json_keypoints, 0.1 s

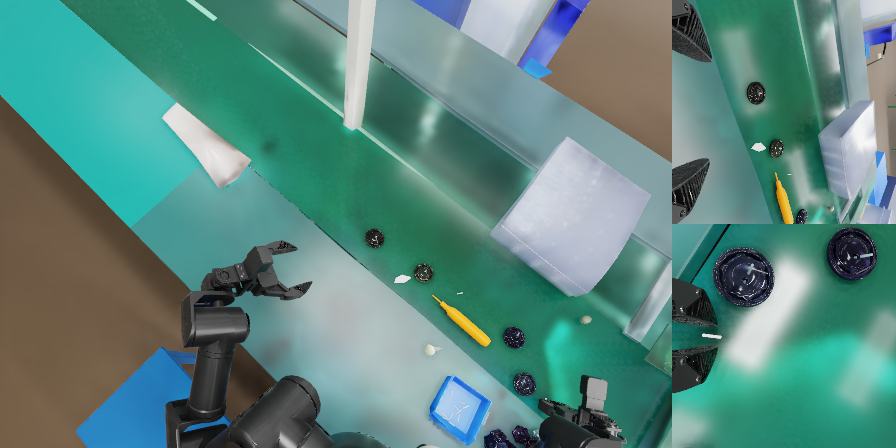R 471 -291 -13, 23 13 -96, 51 -86 0, 18. L 269 440 209, 75 -32 -58, -39 -92 1, 92. Camera 131 210 1206, 26 23 -94, 67 -74 0
{"right": {"points": [443.4, -307.2, 103.2, 460.8, -274.8, -12.6, 480.4, -307.8, -12.5]}, "left": {"points": [179.6, 478.7, 279.0, 247.5, 388.5, 209.8, 291.2, 492.0, 208.9]}}

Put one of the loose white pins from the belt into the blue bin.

{"right": {"points": [444.3, -306.7, 101.3, 461.6, -274.0, -14.5, 481.1, -307.0, -14.5]}}
